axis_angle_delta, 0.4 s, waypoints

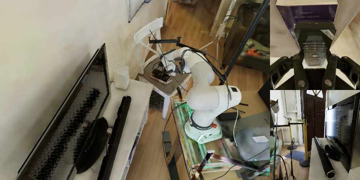R 734 65 -82, 34 40 -85, -76 65 0, 55. Camera -472 417 1223, 62 -5 -79, -8 -100 0

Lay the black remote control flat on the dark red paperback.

position: -0.1 -0.1 -1.2; rotation: 0.11 0.62 -0.77 0.8; gripper: 1.5
